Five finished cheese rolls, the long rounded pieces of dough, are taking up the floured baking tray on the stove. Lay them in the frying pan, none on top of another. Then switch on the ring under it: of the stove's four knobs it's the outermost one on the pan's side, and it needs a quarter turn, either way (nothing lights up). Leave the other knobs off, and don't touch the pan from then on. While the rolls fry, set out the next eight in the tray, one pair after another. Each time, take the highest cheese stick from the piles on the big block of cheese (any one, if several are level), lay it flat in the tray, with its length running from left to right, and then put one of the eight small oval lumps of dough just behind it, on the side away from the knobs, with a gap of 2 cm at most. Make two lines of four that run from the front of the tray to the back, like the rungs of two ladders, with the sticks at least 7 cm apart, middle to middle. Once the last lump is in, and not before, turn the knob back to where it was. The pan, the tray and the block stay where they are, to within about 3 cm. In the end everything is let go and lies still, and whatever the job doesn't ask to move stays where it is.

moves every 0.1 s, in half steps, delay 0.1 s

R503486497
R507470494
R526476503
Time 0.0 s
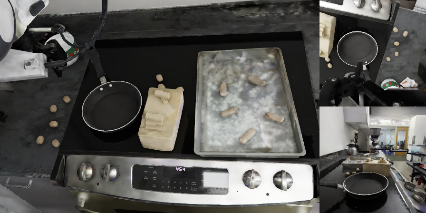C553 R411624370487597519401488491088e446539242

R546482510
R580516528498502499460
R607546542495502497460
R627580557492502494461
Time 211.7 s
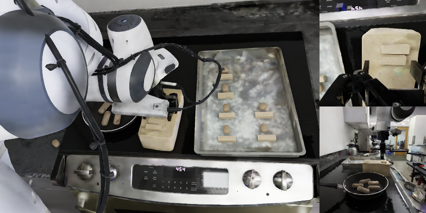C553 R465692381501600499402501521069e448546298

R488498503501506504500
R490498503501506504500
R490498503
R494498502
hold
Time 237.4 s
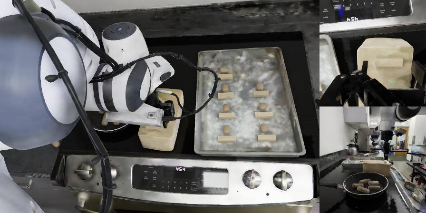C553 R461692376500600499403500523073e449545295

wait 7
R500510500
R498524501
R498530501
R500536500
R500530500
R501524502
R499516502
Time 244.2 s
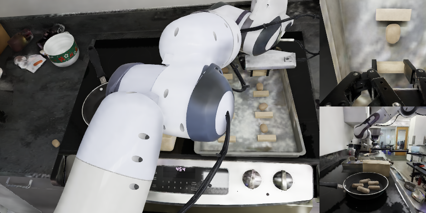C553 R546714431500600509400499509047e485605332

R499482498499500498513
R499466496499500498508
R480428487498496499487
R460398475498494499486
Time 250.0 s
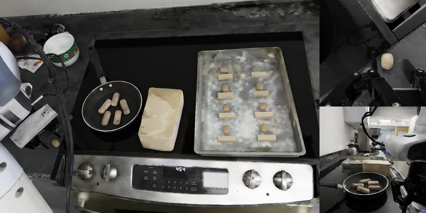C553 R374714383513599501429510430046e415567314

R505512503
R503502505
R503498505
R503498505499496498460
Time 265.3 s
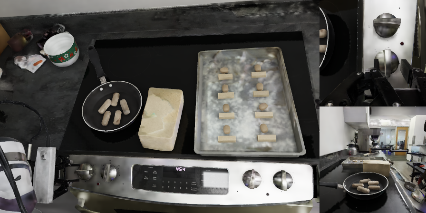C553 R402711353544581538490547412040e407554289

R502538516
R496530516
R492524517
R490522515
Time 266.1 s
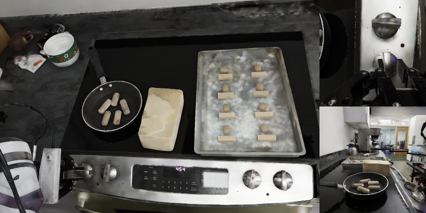C553 R403714354543582538489547412023e405556290

R498508507501500502481
R498508501500500500486
R498508501500514508486
R498508501502528516486
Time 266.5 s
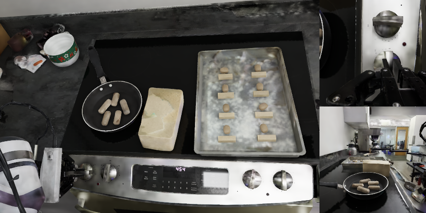C553 R403714355543582538488547413014e404557291

R498508501503548526490
R498508501501564535490
R498508501503578543490
R498508501503588549490
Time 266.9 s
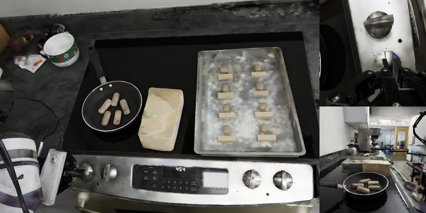C553 R403714355540587529458546422014e407556293

R499508502504594553490
R499508502504598555490
R499508502504598555490
R499508502506598554490
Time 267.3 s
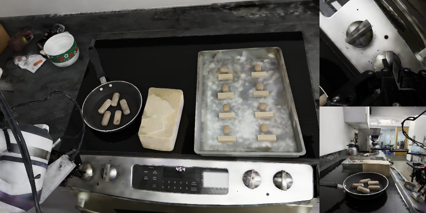C553 R402715355527595515416531455014e414554297

R501508502505592550490
R501508502504586546490
R501508502504572538490
R501506502503560532490
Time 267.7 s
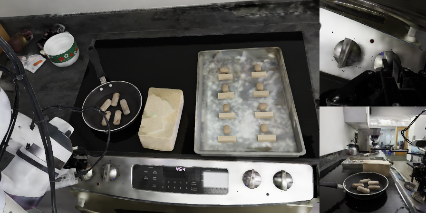C553 R402715355508599510400508497014e421553300

R501506502501538520490
R501506502501522512490
R501506502500512506490
R501506502499506502490
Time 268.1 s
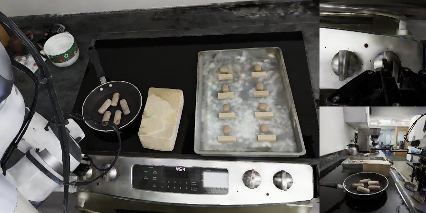C553 R402715355501599510401500512014e424553302

R502506501
R502506501
R502506501
R502506501
R502506501500504500522
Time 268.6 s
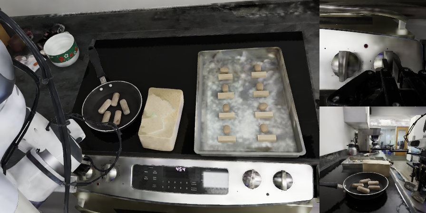C553 R402715355501599510401500513014e425553303

R502506501500504500522
R502506501500504500522
R501504498498502501514
R498486494498500501505
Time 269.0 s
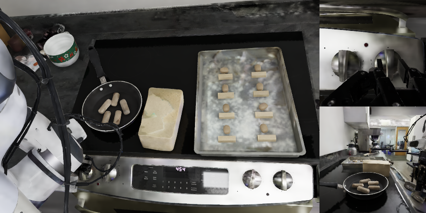C553 R403716356501599511401499515036e424553303

R496468493
R501426489498496501524
R510388485496496499524
R527346478489494499521
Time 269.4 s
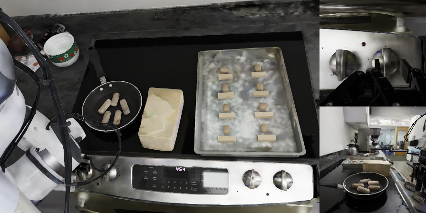C553 R401713356500599511401498516043e426552301

R542316472485494500512
R553308465484492500500
R557312460484490500500
R552348455487490499500
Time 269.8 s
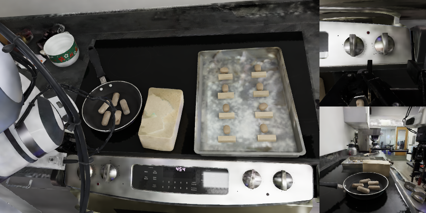C553 R405691358500600504401499517060e437542285

R546384455492492500500
R535446460494494500500
R530496465496494499500
R521528471496494499500
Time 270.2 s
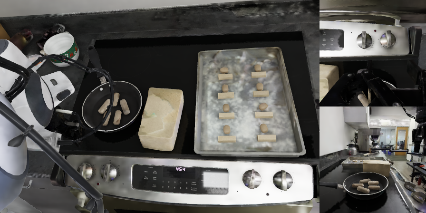C553 R410675356500600502401499515060e445537270

R517542479496494499500
R511538487498494499500
R510530489
R511516487
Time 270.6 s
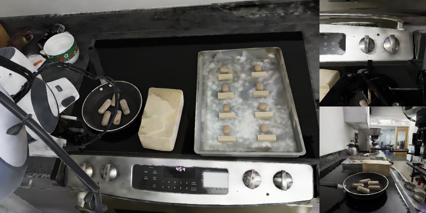C553 R411680354500600500401500515060e444538272

R512502482
R512496484
R512494484
R512494484
R512494484
R512494484
R510494485
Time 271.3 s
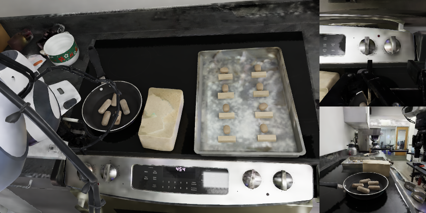C553 R411681354500600499401501515060e444538273

R511494487
R508492490
R505494495
R503496497
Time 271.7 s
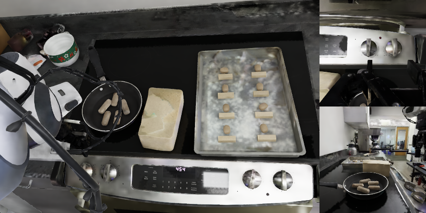C553 R412681352500600500401500513060e444538272

hold
hold
hold
R501502504
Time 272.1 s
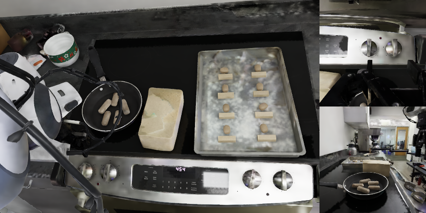C553 R412680352500600500401500512060e445537270

hold
hold
hold
hold
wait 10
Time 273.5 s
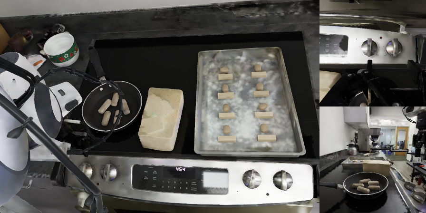C553 R412681352500600500401500512060e445537271

hold
hold
hold
hold
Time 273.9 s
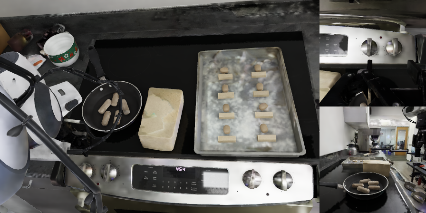C553 R412681352500600500401500512060e445537271

hold
hold
hold
hold
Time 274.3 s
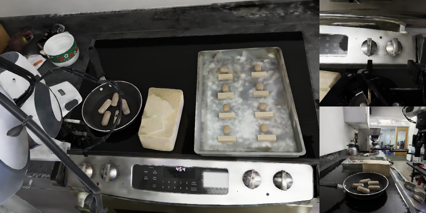C553 R412681352500600500401500512060e445537271

hold
hold
hold
hold
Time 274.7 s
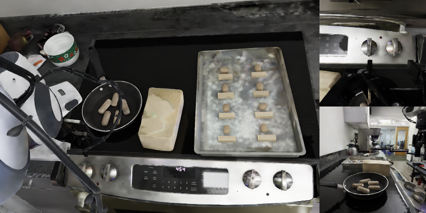C553 R412681352500600500401500512060e445537271

done
